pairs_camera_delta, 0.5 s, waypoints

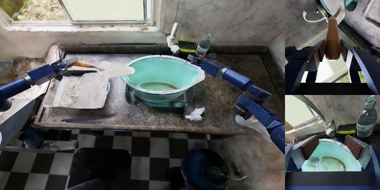R 266 -194 689, -37 -56 74, 91 -5 41, 62. L -320 -159 631, 70 -54 47, -47 15 87, 30. Camera 773, -3 -43 -90

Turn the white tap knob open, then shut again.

R: position x=+0 y=+0 z=+0 grip=+2 | L: position x=-164 y=+71 z=+69 rotation rx=-11.3 ry=+1.7 rz=-9.4 grip=-30
